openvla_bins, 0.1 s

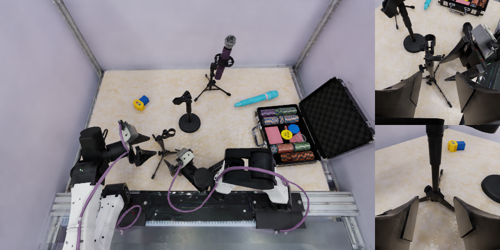R -67 132 825, -71 -60 37, 71 -63 32, 60. L -140 74 714, 85 -28 45, 49 73 -47, 64. Camera 862, -4 -49 -87

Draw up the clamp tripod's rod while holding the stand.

128 128 128 128 128 128 170 128 129 129 128 129 127 181
